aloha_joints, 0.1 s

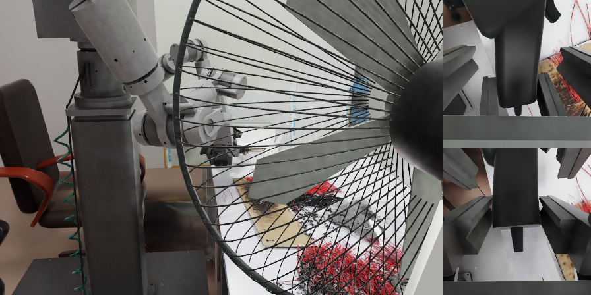R joints 125 -111 -123 -66 19 66 -18, 255 174 63, 15 55 -82, 96 -27 0, 43. L joints 86 113 -55 -106 22 107 -121, 263 207 69, 20 -1 -98, 94 -27 20, 73. Camera 143 -985 476, 9 95 -30, 100 -10 0
[1.496, 1.981, -0.956, -1.846, 0.377, 1.870, -2.103, 0.98, 2.176, -1.933, -2.139, -1.159, 0.328, 1.144, -0.314, 0.58]

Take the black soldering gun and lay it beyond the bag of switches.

[1.491, 1.982, -0.926, -1.944, 0.388, 1.917, -2.101, 0.99, 2.176, -1.933, -2.139, -1.159, 0.328, 1.144, -0.314, 0.00]
